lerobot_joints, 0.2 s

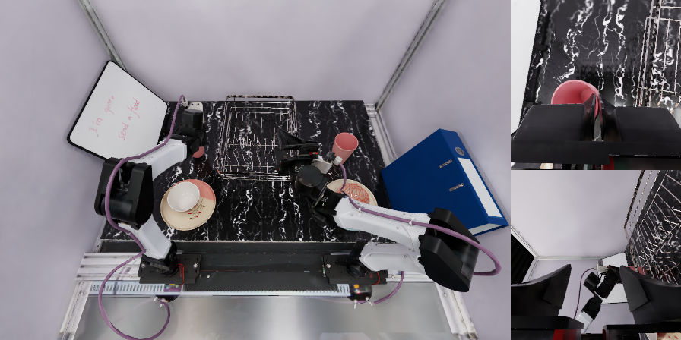R joints 53 72 35 36 48 91, 310 -57 287, 100 9 0, 0 1 -100, 86. L joints -14 100 64 -3 -18 -10, 462 244 121, 79 13 -59, 12 -99 -6, 5. Camera -121 11 854, 51 1 -86, 0 -100 -1
{"right_j1.pos": 52.8, "right_j2.pos": 72.2, "right_j3.pos": 35.4, "right_j4.pos": 35.9, "right_j5.pos": 47.8, "right_j6.pos": 90.8, "right_grip.pos": 99, "left_j1.pos": -13.9, "left_j2.pos": 100.3, "left_j3.pos": 64.2, "left_j4.pos": -3.1, "left_j5.pos": -18.0, "left_j6.pos": -10.1, "left_grip.pos": 6}

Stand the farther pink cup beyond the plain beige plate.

{"right_j1.pos": 52.6, "right_j2.pos": 72.1, "right_j3.pos": 35.5, "right_j4.pos": 35.9, "right_j5.pos": 47.4, "right_j6.pos": 90.8, "right_grip.pos": 100, "left_j1.pos": -14.1, "left_j2.pos": 101.1, "left_j3.pos": 62.9, "left_j4.pos": -4.2, "left_j5.pos": -18.4, "left_j6.pos": -9.3, "left_grip.pos": 0}
